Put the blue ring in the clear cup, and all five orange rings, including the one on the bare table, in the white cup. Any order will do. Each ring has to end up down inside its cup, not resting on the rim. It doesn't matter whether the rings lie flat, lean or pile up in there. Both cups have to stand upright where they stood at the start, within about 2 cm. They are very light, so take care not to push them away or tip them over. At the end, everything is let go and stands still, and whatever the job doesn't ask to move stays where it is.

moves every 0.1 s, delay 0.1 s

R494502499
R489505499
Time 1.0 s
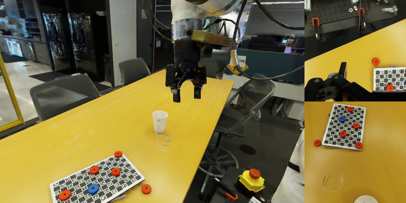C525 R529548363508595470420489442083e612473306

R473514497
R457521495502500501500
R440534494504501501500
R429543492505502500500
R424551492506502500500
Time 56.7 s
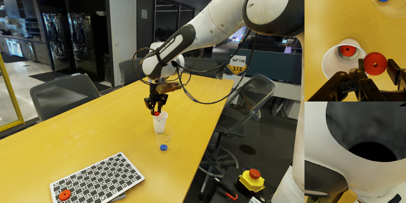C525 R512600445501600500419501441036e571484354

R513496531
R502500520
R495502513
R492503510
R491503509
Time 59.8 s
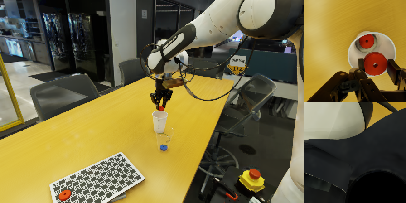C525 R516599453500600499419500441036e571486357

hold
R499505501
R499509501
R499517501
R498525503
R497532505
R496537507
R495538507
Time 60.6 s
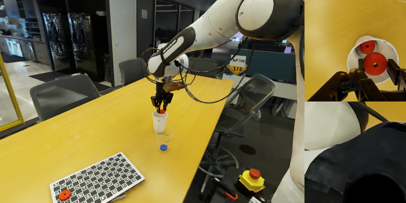C525 R517605451501600498419500441036e571487358

R494536508
R494530508
R494523508
R494516508502500501514
R494510507502500501505
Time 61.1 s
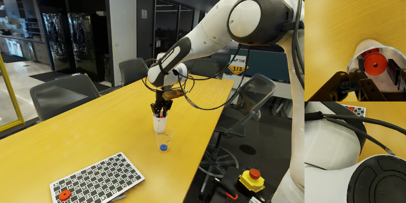C525 R517614451501600498419500441036e568489361

R494501507502500501505
R494493507
R495479507
R495465507
R488464495501500501540
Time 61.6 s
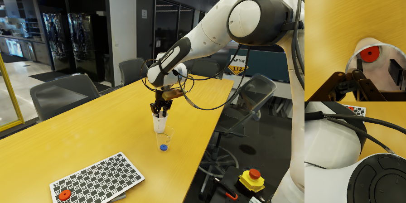C525 R516611452500600500419500441041e569489360

R480468482500500500540
R466481462500500500539
R454493445499501499531
R447502433499502498522
R445506429499502498513
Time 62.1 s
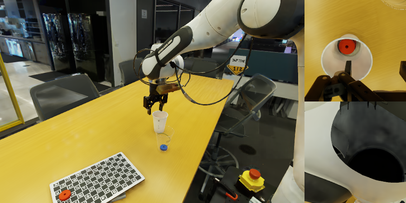C525 R503603439499600498420498440079e569485353

R447507430500502498500
R448507432501502497500
R448507435501502497500
R447508436501502498500
R446509437501502498500
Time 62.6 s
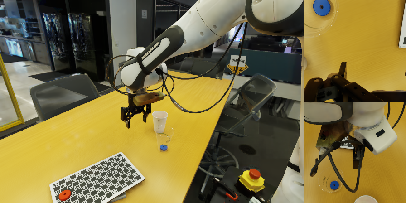C525 R482605410501600495420498440083e564484346

R446511438501502498500
R444514439501502498500
R442517440501502497500
R438519442501502498500
R436521443501502498500
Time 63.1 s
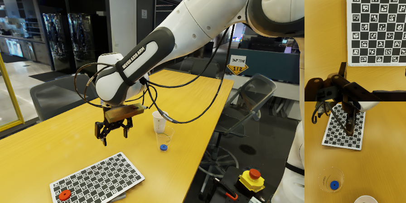C525 R463608382502600494420498439083e557486340

R435524443501503498500
R434526443501503498500
R437528445501503498500
R439530448501502498500
R448532459502502498500
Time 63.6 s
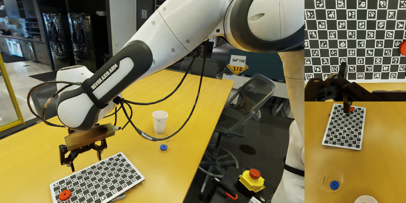C525 R443614356502600493420498440083e545493336

R456534468502502498500
R467535482502503498500
R476535492501503498500
R483532500501503499500
R487529504501503499500
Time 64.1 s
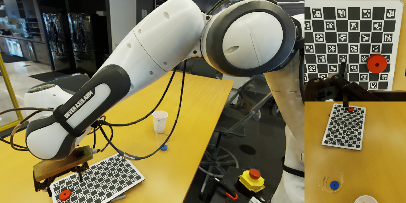C525 R434625345504600493420499440083e536501334

R488523505502502500500
R488519505502502501500
R488514505502502501500
R489511505502502501500
R489509505502502501500
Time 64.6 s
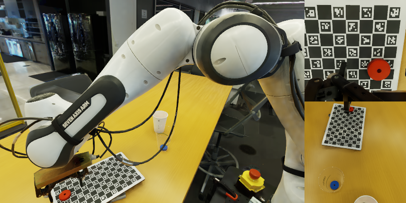C525 R434629345505600493420500440083e534504334

R489508505502502501500
R489508505502502501500
R490508505502502501500
R491508504
R493507502
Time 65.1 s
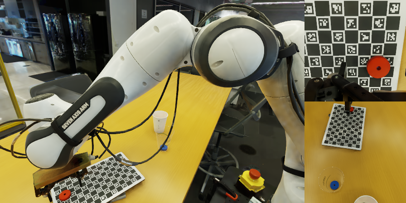C525 R432630346505600495420501440083e533505335

R495504500
R498501500
hold
R501497500
R502497500
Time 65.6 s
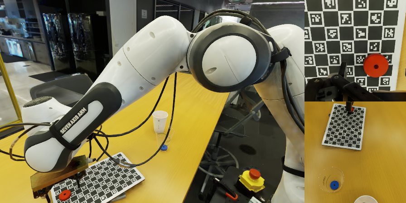C525 R430632346504600495419500441083e531507335

R503498500
R503498500
R503498500
R503498500
R503499500
R503499500
R503499500
R503499499
R503499499
R503499499
R502498500
R502499500
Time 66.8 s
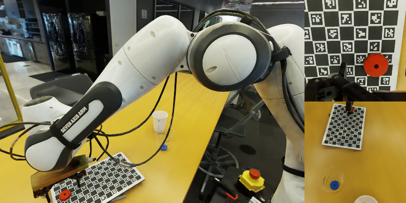C525 R431631346504600495419500441083e532507335

hold
hold
hold
R499500501500500500460
R499500501500500500460
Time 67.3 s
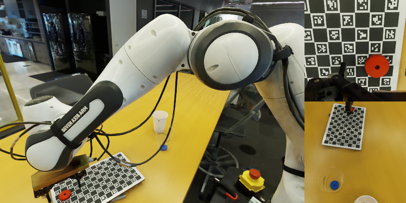C525 R431631346504600495419500441080e532507335

R499500501500500500460
R499500500500500500460
R499500500500500500460
R499500500500500500460
R499500500500500500460
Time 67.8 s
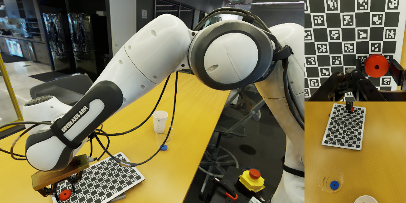C525 R431631346504600495419500441036e532507335

R499500500500500500464
R499494500500500500464
R498488501500500500464
R503473507
R508461513
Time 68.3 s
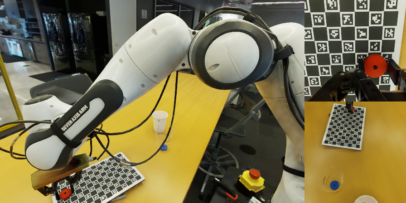C525 R431629346503600495419500441036e534505336

R524456531
R539456545
R554463557
R563470563
R567476563499500499490
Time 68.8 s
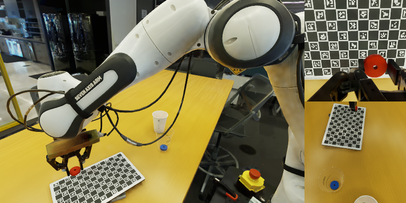C525 R440615365503600497419501441036e542496339

R568479561
R566482559499500501490
R563483558
R560485559500499503490
R558486560500499504490
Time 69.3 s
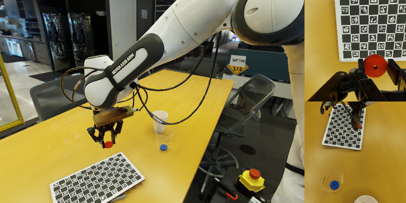C525 R464608391505600498419503442036e555487343

R557487561500499504490
R556488561500500504490
R555488562501500504490
R553489562501500504490
R552489563501499504490
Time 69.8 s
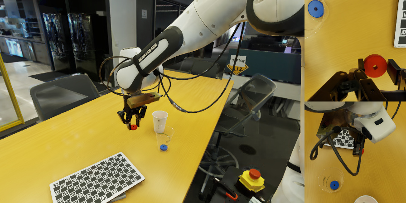C525 R487604417503600499419502442036e565483347

R551490563500499504490
R549491563500499504490
R546491563500499503490
R539492559
R533493555
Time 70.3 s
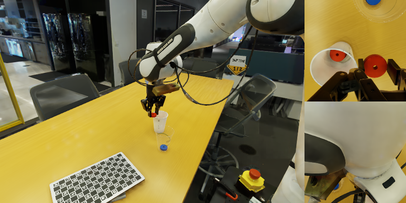C525 R509600441501600501419502442036e571483352

R521497542
R512500531
R501503519
R494503511
R491503506
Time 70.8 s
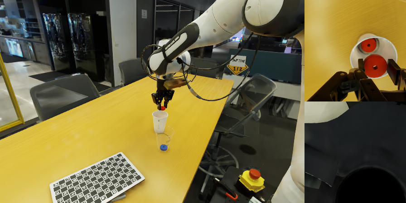C525 R518599452501600502419502442036e573484355

R492503505
R492502504
R492502504
R493502504
R495502504
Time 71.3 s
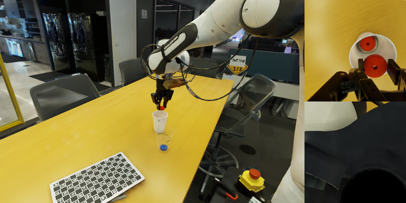C525 R516599452500600500419500441036e572485356

R497502502
hold
hold
R502499499
R502498499
